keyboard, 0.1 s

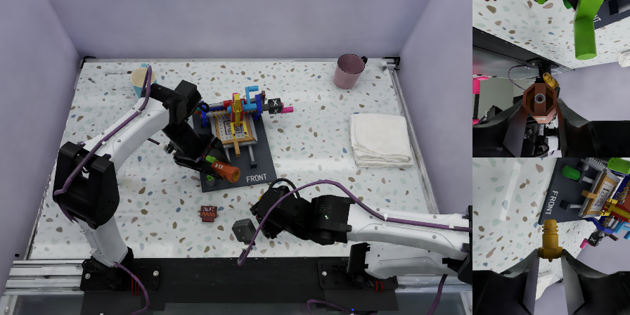R 93 812 332, -39 77 51, -44 -64 63, 30. L -37 782 393, 52 81 -28, 52 -3 86, 36. Camera 949, 0 88 48, 100 0 0

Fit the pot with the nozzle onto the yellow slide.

R> r7 i3 e1 x30 L> r1 w1 x36
